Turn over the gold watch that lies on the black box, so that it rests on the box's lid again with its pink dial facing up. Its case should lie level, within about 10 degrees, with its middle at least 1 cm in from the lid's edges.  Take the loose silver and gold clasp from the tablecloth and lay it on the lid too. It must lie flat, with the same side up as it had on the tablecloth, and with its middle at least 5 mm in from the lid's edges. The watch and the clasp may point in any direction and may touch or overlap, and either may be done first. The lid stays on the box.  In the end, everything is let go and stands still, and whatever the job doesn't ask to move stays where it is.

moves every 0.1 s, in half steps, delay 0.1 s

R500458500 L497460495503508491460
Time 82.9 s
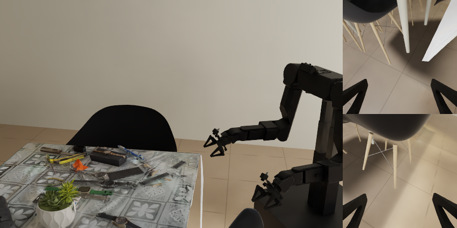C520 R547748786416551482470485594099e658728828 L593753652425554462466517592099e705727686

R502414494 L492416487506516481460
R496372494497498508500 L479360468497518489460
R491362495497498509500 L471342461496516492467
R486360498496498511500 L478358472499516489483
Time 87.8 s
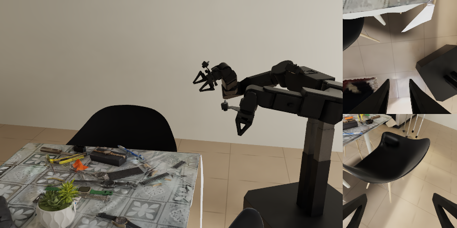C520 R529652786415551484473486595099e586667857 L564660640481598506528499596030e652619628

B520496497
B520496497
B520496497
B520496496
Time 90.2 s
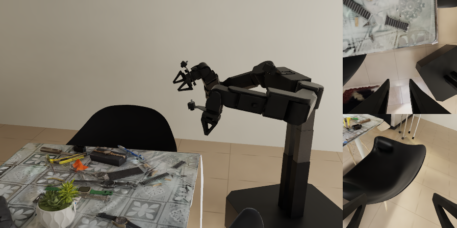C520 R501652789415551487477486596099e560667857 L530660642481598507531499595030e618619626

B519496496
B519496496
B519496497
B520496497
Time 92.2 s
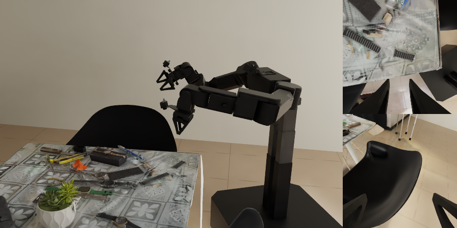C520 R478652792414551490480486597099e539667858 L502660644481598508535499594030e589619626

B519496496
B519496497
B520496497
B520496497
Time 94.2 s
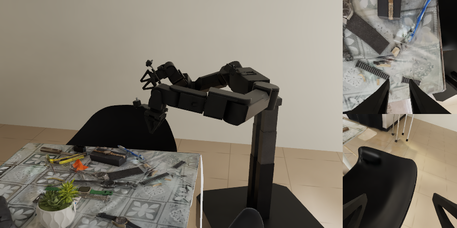C520 R454652796414551492483486597099e518667861 L474660647481598508538499593030e560619626

B520496497
B520496497
B520496497
B520496497
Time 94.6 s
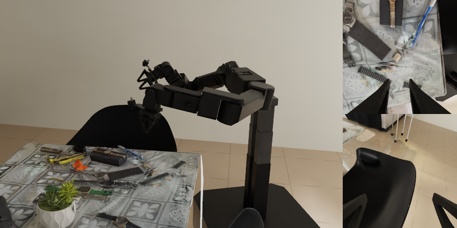C520 R450652797414551493484486598099e514667861 L468660648482598509538499592030e554619626

B520496497
B520496497
B520496496
B520496496
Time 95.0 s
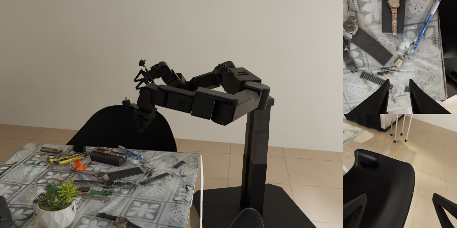C520 R445652798414551494484486598099e509667862 L463660649482598509539499592030e549619627

B520496497
B520496497
B520496497
B520496497
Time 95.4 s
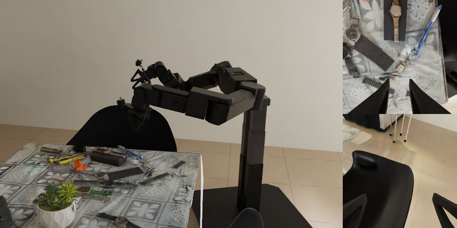C520 R440652799414551494485486598099e505667862 L457660650482598509539499592030e543619627

B520496497
B520496497
B520496496
B520496496
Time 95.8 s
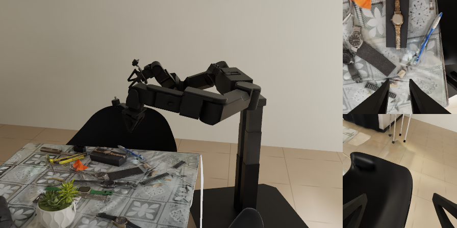C520 R436652800414551495485486598099e501667863 L451660651482598509540499592030e537619627

B519496497
B519496497
B519496497
B520496497
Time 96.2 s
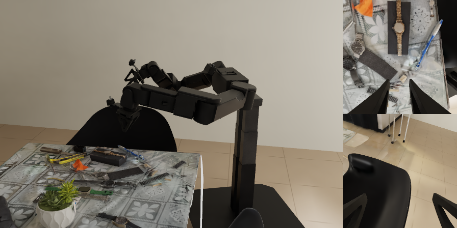C520 R431652801414551495486486598099e497667863 L446660652482598509541499591030e531619628

B515497498
B510498499
B506498499
hold
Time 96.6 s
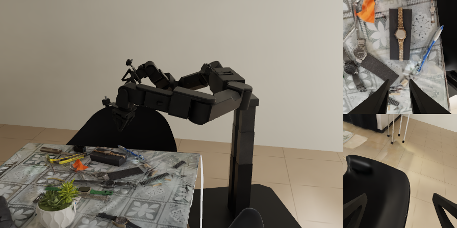C520 R428652802414551496487486598099e493667864 L442660652482598509541499591030e527619628

hold
hold
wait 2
L500520502506500513500
L497540504512498528500
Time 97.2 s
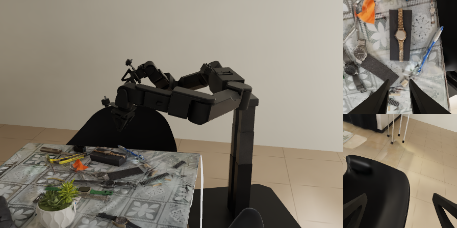C520 R427652802414551496487486598099e493667864 L440660653479597510541499591030e527620627

L510558500514498530500
L512556502514500530500e553532470
L509548509514502530500e548528475
L511554510512502528500
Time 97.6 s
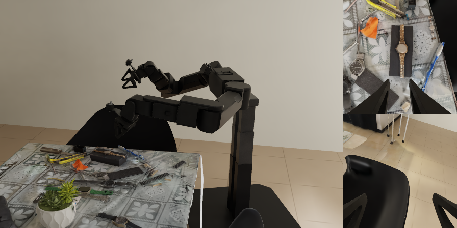C520 R427652803414551496487486598099e493667864 L438668654455587519539500592030e535626622

L513562508514502528500
L511556506514500530500
L510530503508500517500
L511528508506502513500
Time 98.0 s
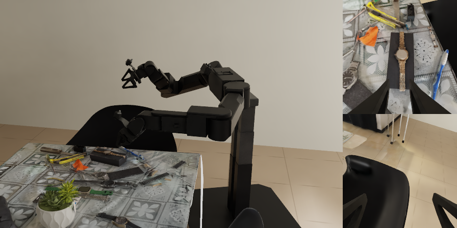C520 R427652802414551496487486598099e493667864 L439678654438574526539500592030e542632619

L500520510509502522500
L512538504510500516500
L510526498505500507500
L508516501503500507500
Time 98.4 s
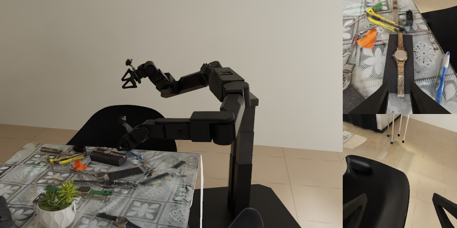C520 R427652802414551496487486598099e493667864 L438683655429564531539499592030e545635618

L501512504504500513500
L508522503505500509500
L508522499503500509500
L504516499502500510500
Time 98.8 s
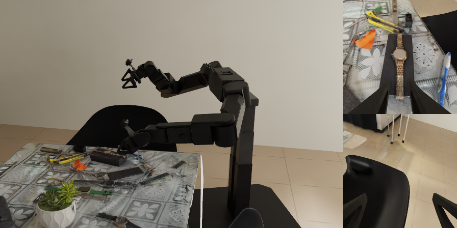C520 R427652802414551496487486598099e493667864 L438685656424557532539499592030e546637617

L506520501505500509500
L506516501
L508510499
L505502497
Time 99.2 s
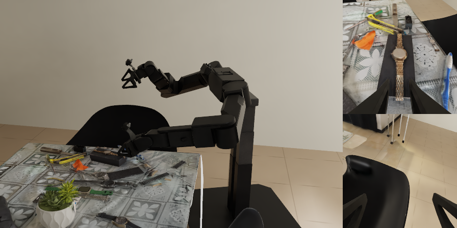C520 R427652802414551496487486598099e493667864 L438688656422552534539499592030e546639617

L504502499
L504500499
L504500499
L504502499
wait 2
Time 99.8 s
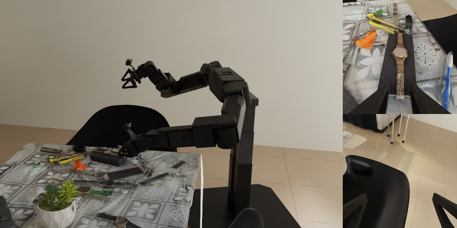C520 R427652802414551496487486598099e493667864 L439688655421552533539499592030e547639617

hold
hold
L500506502
L497512504
L497512506
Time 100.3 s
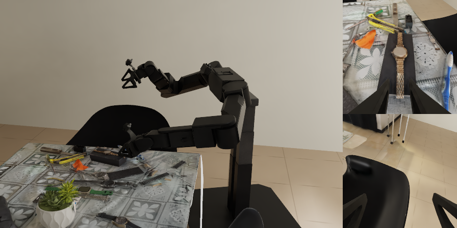C520 R427652802414551496487486598099e493667864 L439688655421552533539499592030e547639617

L495514505
L495516505
L495518505
L495516505
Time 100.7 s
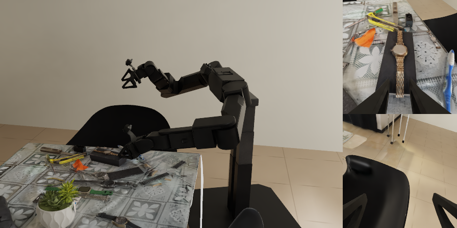C520 R427652802414551496487486598099e493667864 L439690655421551533539500592030e547639617

L493516507
L495516507
L495516507
L495516505
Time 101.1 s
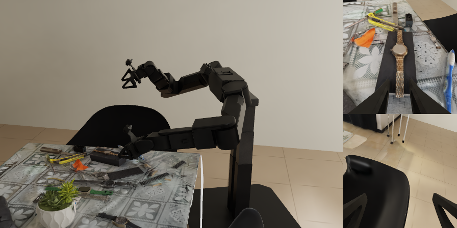C520 R427652802414551496487486598099e493667864 L439690655421551533539500592030e546640617

L495516505
L495516505
L495516505
L497516504
L500516500
L502514500
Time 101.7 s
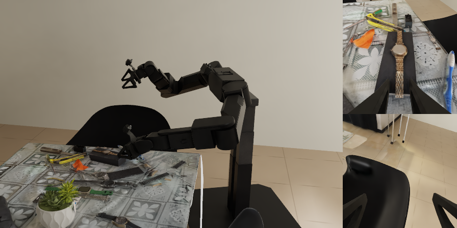C520 R427652802414551496487486598099e493667864 L438690656420550534539500592030e546640617

L502514500
L502514500500500498486
L502514500500500498486
L504514501499500496483
L505514505499502496492
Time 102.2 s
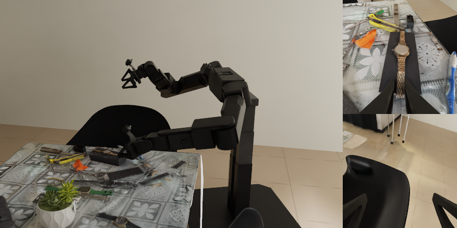C520 R427652802414551496487486598099e493667864 L438690655420550533538500593015e546640617

L505514507501502496495
L505514507
L505514507
L501500508497502491504
L498488510496502487500
L488460512496502487500
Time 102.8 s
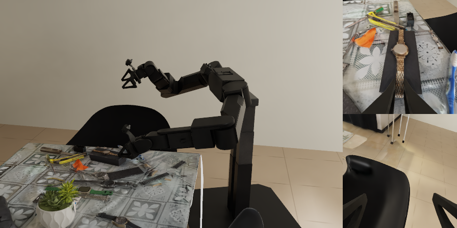C520 R427652802414551496487486598099e493667864 L438690655422554532538500592012e545639618

L478432513498500490500
L466402513497500493500
L458380508496500497500
L457378502498498500500
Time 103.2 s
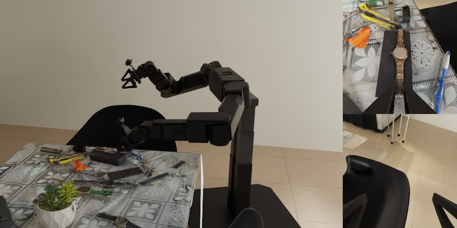C520 R427652802414551496487486598099e493667864 L436683659432567531540499592012e540636619

L462386498498498498500e476476513
L469398493497500495500e476480513
L471402494498500498500
L477406488498498498500
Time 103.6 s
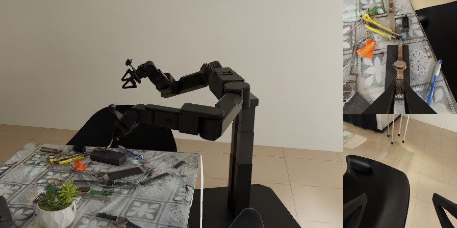C520 R427652802414551496487486598099e493667864 L431670660440575528542500591012e535631622

L486408486498498498500
L497412481498500498500
L503416478500500500500
L514420476500498500500
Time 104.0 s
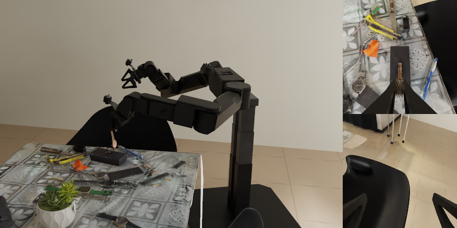C520 R427652802414551496487486598099e493667864 L431660658448581525543500590012e531626624

L522424475500500500500
L532428473502500502500
L538436463502496502500
L549448459500496502500
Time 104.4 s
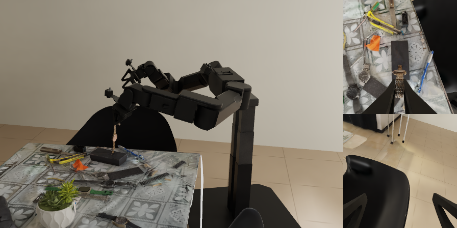C520 R427652802414551496487486598099e493667864 L436653654454585523544499590012e534623624

L551456469500500502500
L552468479
L547474483501500504500
L543482486500500502500
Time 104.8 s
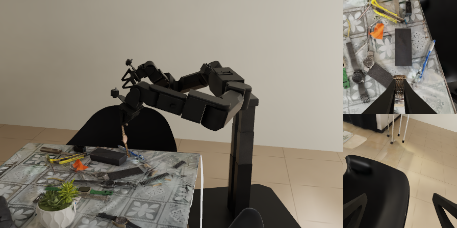C520 R427652802414551496487486598099e493667864 L445651648457588521543499590012e541622621

L531484493500502502500e533484493
L516488500500502502500e518478499
L504490499498500500500
L489494508498500498500
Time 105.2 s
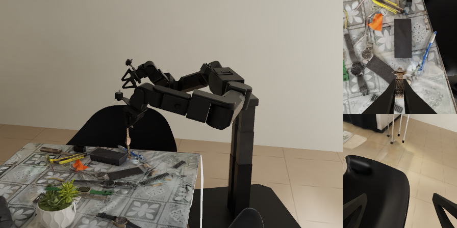C520 R427652802414551496487486598099e493667864 L449654646461590519543499590012e544620620

L475494516498500500500
L460498522498502500500
L457504516498500498500
L454514511499496496500e451478527
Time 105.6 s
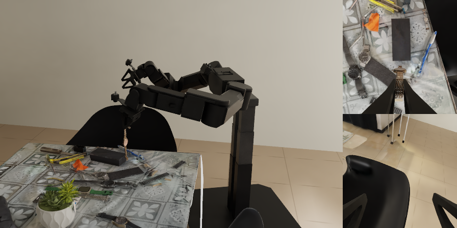C520 R427652802414551496487486598099e493667864 L445656650465592518544500590012e538619623

L453518513497496493500e451476531
L455512513497498493500
L451506517499498496500
L455518515499498494500
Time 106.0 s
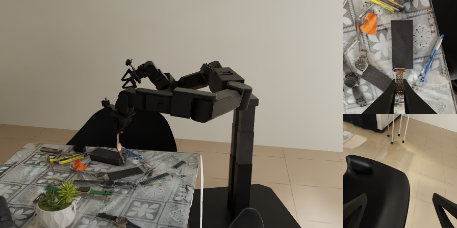C520 R427652802414551496487486598099e493667864 L436663653472595514544500590012e527617629

L455526515497498493500
L455524513497496493500e447490542
L453520513497496493500e448486547
L456516509497498493500
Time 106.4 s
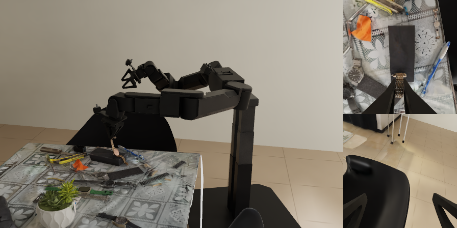C520 R427652802414551496487486598099e493667864 L429672658480597510544500590012e515618637

L454510511499496496500
L456520509501494496500
L462522510501496496500
L471508506e470496536
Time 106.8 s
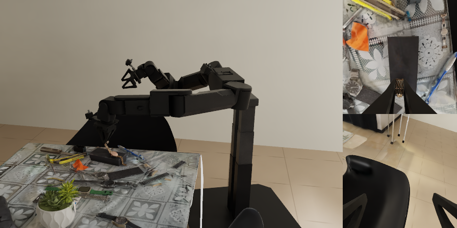C520 R427652802414551496487486598099e493667864 L421679661486599506544500590012e505619646

L473500504502496500500e477490533
L477494494
L473488502501496504500
L481494503
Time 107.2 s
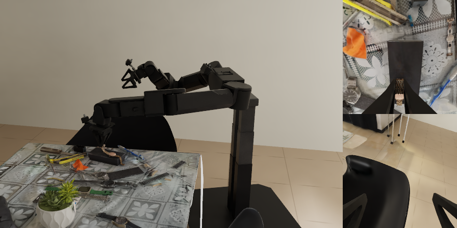C520 R427652802414551496487486598099e493667864 L417682662489599505544501590012e499620653

L485500504504498501500
L485496504502498500500e484494526
L483494504502498500500e483492530
L482490501
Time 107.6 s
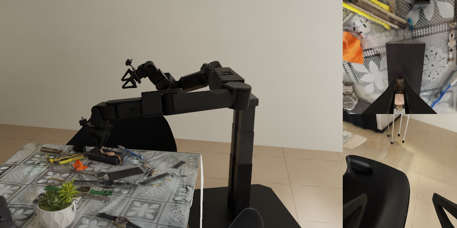C520 R427652802414551496487486598099e493667864 L416685663492600505544499590012e496621657

L484490500502496502500
L490490498
L494488499503498505500
L496488499505498505500
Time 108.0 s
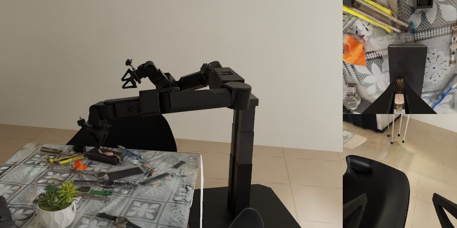C520 R427652802414551496487486598099e493667864 L414685664493600503544501590012e493621661

L496488499
L496488499
L498490500
L498490498
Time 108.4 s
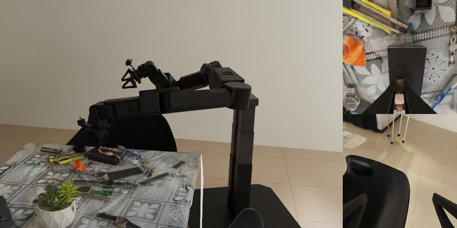C520 R427652802414551496487486598099e493667864 L414685664492600503544500590012e494621661

L501492496
L498492500
L498492502
L497494504
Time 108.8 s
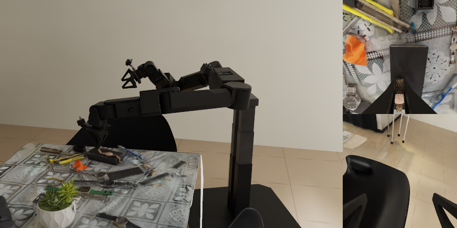C520 R427652802414551496487486598099e493667864 L414685663491600504543500590012e494621660

L499496504
hold
hold
hold
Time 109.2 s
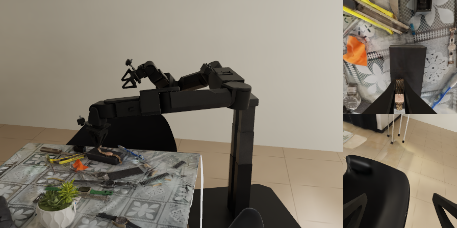C520 R427652802414551496487486598099e493667864 L414684664491599504543500590012e494621660

hold
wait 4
L500502498500500500516
L500502498500500500516
L500502498500500498511
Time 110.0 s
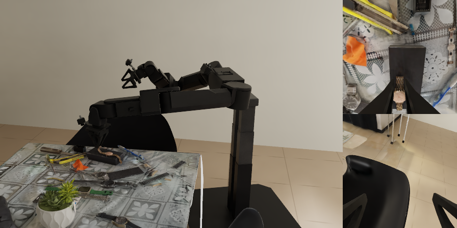C520 R427652802414551496487486598099e493667864 L414684664491599505543500590021e494621660

hold
hold
L498504498
L500490502
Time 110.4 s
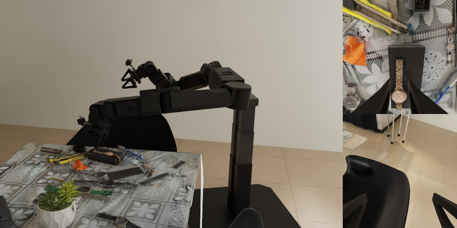C520 R427652802414551496487486598099e493667864 L414684664491599505543499590027e494620660

L503476505
L509480522
L515486537
L520502531500506498500
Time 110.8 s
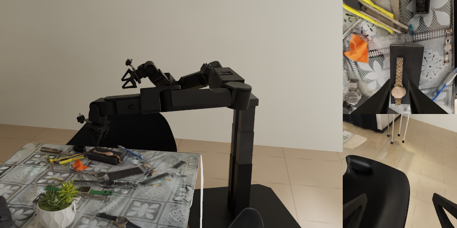C520 R427652802414551496487486598099e493667864 L414681665491599504541500591027e495619659

L519516521498506498486
L512520514498504500486
L515520510498504498492
L511518506
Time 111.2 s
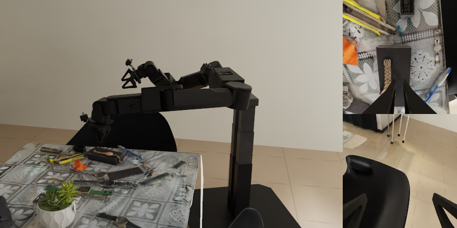C520 R427652802414551496487486598099e493667864 L416682670490599506542499591012e496618657

L510522500
L509524497
L509528495
L511534496
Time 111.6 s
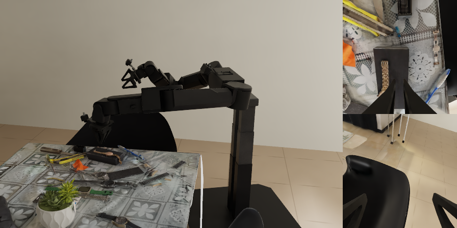C520 R427652802414551496487486598099e493667864 L416683671490599506543499590012e497618657

L511530496
L511522496
L509514495
L509514495
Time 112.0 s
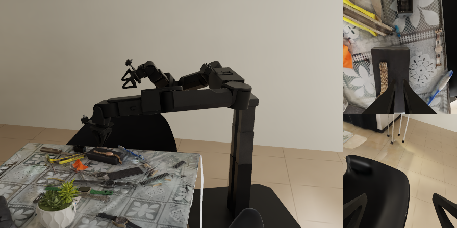C520 R427652802414551496487486598099e493667864 L416685670490599506543499590012e496619657

L509514495
L509514495
L507512497
L504508501
L502504500
